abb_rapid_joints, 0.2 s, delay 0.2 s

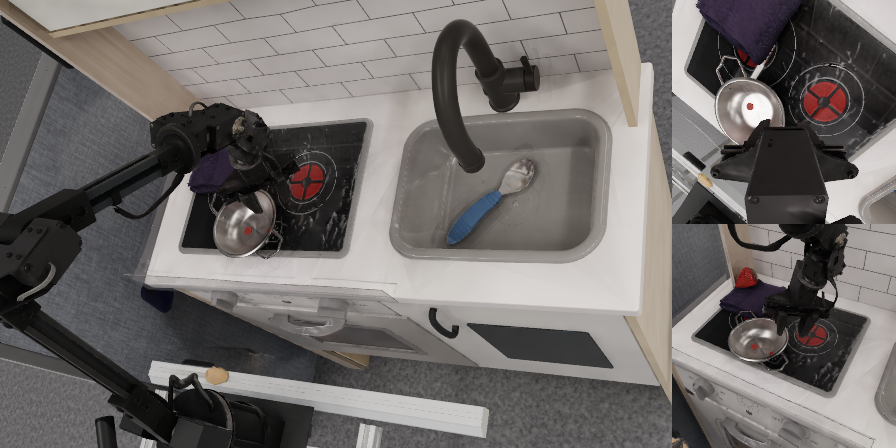R joints -5 17 24 18 57 -54, 295 23 121, -10 26 -96, 59 -76 -27, 31. Camera 11 -500 764, 31 52 -80, 21 -86 -47
MoveAbsJ [-4.7,16.9,23.8,17.5,57.2,-54.1], vmax, fine, tool0;
g_MoveTo 30.6;

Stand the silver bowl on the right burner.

MoveAbsJ [-4.1,18.1,24.5,18.4,55.5,-54.5], vmax, fine, tool0;
g_MoveTo 29.9;
